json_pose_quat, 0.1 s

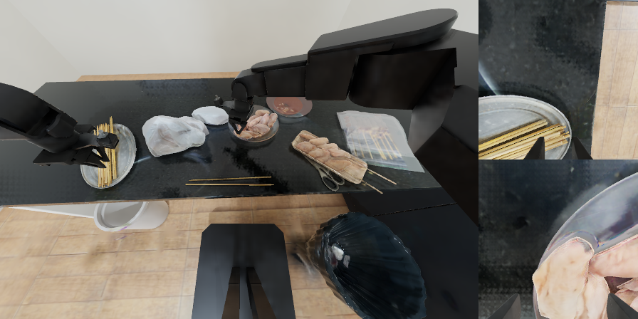R 606 20 69, -9 4 -100, 94 -33 -10, 55. L 390 396 161, -2 0 -100, -100 -4 2, 17. Base. Camera 218 25 478, 50 0 -87, 0 -100 0
{"right": {"position": [0.606, 0.020, 0.069], "rotation": [0.042, -0.815, -0.577, 0.023], "gripper": 0.055}, "left": {"position": [0.390, 0.396, 0.161], "rotation": [0.005, 0.722, -0.692, -0.005], "gripper": 0.017}, "base": [0.000, 0.000, 0.000]}

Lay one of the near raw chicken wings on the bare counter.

{"right": {"position": [0.603, 0.019, 0.063], "rotation": [0.043, -0.816, -0.577, 0.024]}, "left": {"gripper": 0.018}}
